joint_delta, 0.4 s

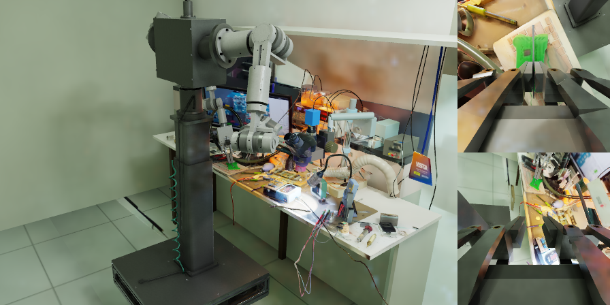R joints 69 -88 -102 -112 30 48 -69, 297 -123 229, 39 59 -71, 92 -15 37, 29. L joints 25 59 48 -81 -10 1 -31, 455 261 48, -3 -35 -94, -91 39 -12, 3. Torso joints 176. Base. Camera -858 -1524 907, 55 76 -34, 81 -59 0

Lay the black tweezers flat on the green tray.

R500500500500500500500502 L513502486499506522501497
